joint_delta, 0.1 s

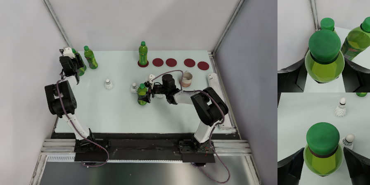R joints 30 101 45 38 -50 -14, 306 17 121, 15 97 -21, 99 -15 1, 86. L joints 18 109 66 30 0 1, 530 472 165, 93 29 -22, 29 -96 0, 66. Camera -178 4 939, 51 3 -86, 1 -100 -2

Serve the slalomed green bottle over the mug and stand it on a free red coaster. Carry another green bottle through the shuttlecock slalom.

R500499502492498499501 L500500500500500500459
